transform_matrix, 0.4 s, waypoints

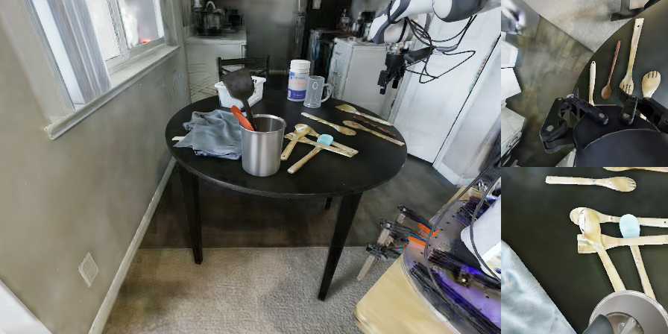R 554 -505 153, -5 -14 -99, 6 99 -15, 88. Camera 68 655 456, 65 -52 -55, -61 -79 2
matrix: -0.997 0.063 -0.046 0.554 0.069 0.987 -0.143 -0.505 0.036 -0.145 -0.989 0.153; gripper: 0.088

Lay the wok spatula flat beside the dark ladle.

matrix: -0.995 0.056 -0.084 0.538 0.067 0.989 -0.135 -0.494 0.075 -0.140 -0.987 0.154
